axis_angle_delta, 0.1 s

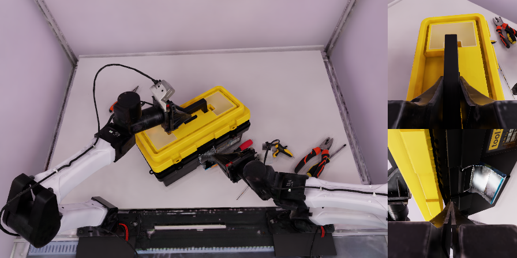R 167 -50 163, 80 50 -33, -28 -18 -94, 0. L 284 43 231, 50 -85 -19, -84 -52 14, 19. Camera -199 -9 956, 51 3 -86, -1 -100 -4

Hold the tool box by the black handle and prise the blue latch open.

right position: 0.0 0.3 0.7; rotation: 0.33 -0.78 0.54 0.9
left position: 1.0 0.0 1.7; rotation: -0.32 -0.88 0.35 2.8; gripper: 0.0
